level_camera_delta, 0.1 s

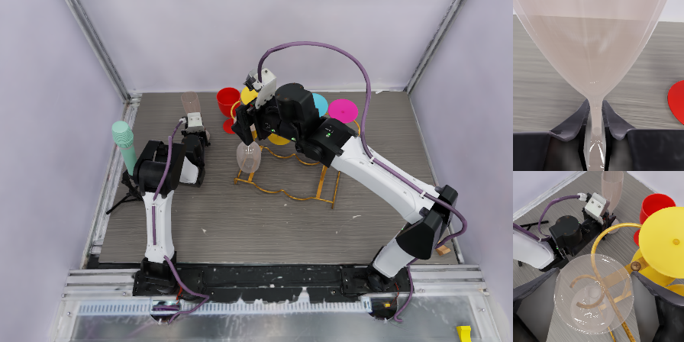R -42 610 497, -72 31 63, 67 6 74, 69. L -237 916 711, -10 6 99, 100 0 10, 8. Camera 965, -2 87 50, 100 2 0

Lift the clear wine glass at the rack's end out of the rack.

R496473487504498506459 L500500500500500500492
